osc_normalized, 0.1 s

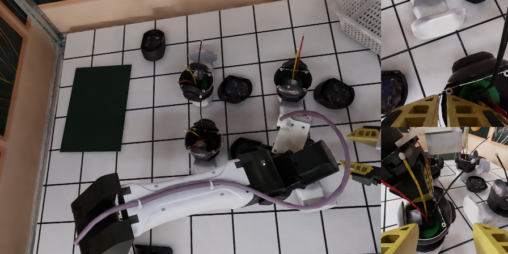R 232 -169 151, 31 93 -18, 95 -30 8, 47. L 235 -53 108, 55 -14 -82, -27 -96 -1, 4. Camera -10 -20 877, 36 22 -91, 8 -98 -20

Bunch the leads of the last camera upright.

[0.000, 0.000, 0.000, 0.000, 0.000, 0.000, -0.04, 0.000, 0.000, 0.000, 0.000, 0.000, 0.000, 1.00]
